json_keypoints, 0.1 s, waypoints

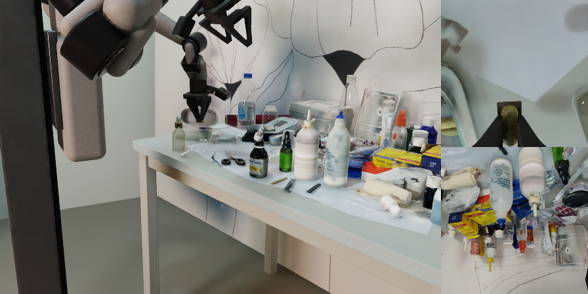R 281 -253 369, 57 1 -82, 2 100 3, 89. L 408 212 95, 6 5 -100, -78 -62 -8, 9. Camera -205 -1116 401, 45 85 -27, 89 -46 1
{"right": {"points": [211.9, -254.8, 467.2, 279.6, -308.0, 367.4, 282.0, -198.8, 370.6]}, "left": {"points": [400.3, 206.9, 215.0, 396.9, 203.6, 94.2, 419.4, 221.3, 96.5]}}

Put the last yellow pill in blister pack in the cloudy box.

{"left": {"points": [403.0, 239.0, 217.9, 403.4, 238.0, 97.3, 420.9, 252.3, 99.4]}}
